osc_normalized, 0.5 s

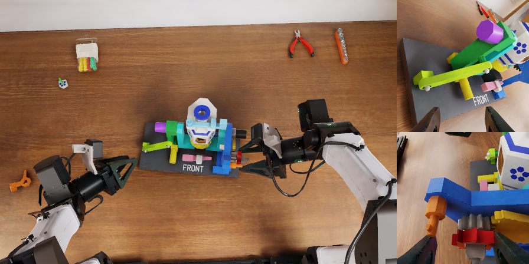R 254 -90 145, 0 88 -47, 98 -9 -17, 48. L 274 194 101, 58 -74 -33, -40 -61 68, 38. Camera 33 35 906, 36 -2 -93, -4 -100 1

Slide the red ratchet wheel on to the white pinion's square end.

[-0.010, -0.003, 0.007, 0.005, 0.007, 0.000, -0.01, 0.000, 0.000, 0.000, 0.000, 0.000, 0.000, 0.19]
